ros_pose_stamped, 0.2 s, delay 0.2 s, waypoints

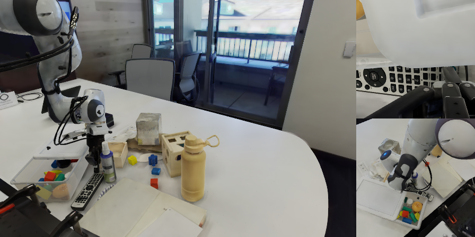R 476 145 39, -29 -13 -95, 89 32 -31, 0. Camera 7 -536 648, 78 45 -44, 50 -87 -1
pose: {position: {x: 0.4764, y: 0.1450, z: 0.0388}, orientation: {x: -0.565, y: -0.810, z: 0.136, w: 0.081}}
gripper: {position: 0.0000}

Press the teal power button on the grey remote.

pose: {position: {x: 0.4749, y: 0.1467, z: 0.0418}, orientation: {x: -0.566, y: -0.809, z: 0.134, w: 0.081}}
